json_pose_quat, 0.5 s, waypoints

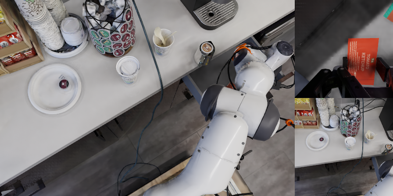R 296 -647 -157, 1 0 -100, 66 75 1, 51. Camera 163 25 1086, 23 -13 -96, -49 -87 0
{"arm": {"position": [0.296, -0.647, -0.157], "rotation": [0.005, 0.355, 0.935, 0.004], "gripper": 0.051}}

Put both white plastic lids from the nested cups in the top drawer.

{"arm": {"position": [0.297, -0.652, -0.155], "rotation": [-0.002, 0.354, 0.935, -0.001], "gripper": 0.060}}
